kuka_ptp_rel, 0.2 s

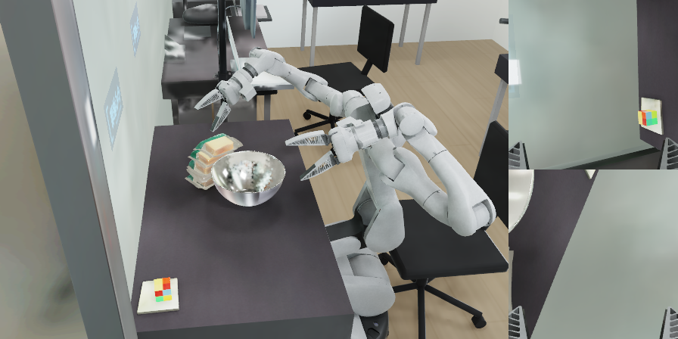R joints -56 -74 18 -124 6 1 64, 563 -208 291, 71 52 -48, 40 26 88, 119. L joints 136 64 -153 -165 -42 53 -70, 308 282 404, 93 -1 -36, -36 3 -93, 119. Camera 565 1507 1223, -9 -82 -56, -99 11 0

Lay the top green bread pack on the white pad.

R: PTP_REL {A1 -6.02, A2 6.77, A3 10.12, A4 -0.20, A5 -0.44, A6 5.43, A7 2.52}
R: GRIP(119.0)
